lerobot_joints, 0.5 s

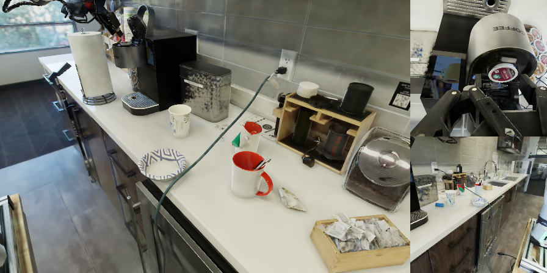R joints 16 18 32 -85 -34 127 46, 602 476 349, 52 11 -84, -20 98 1, 53. Camera 239 -579 513, 53 66 -53, 79 -62 2
{"j1.pos": 16.1, "j2.pos": 18.3, "j3.pos": 31.9, "j4.pos": -85.2, "j5.pos": -34.3, "j6.pos": 126.5, "j7.pos": 46.1, "grip.pos": 60}

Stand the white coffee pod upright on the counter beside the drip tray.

{"j1.pos": 19.4, "j2.pos": 23.8, "j3.pos": 31.2, "j4.pos": -77.6, "j5.pos": -37.4, "j6.pos": 122.8, "j7.pos": 47.6, "grip.pos": 61}
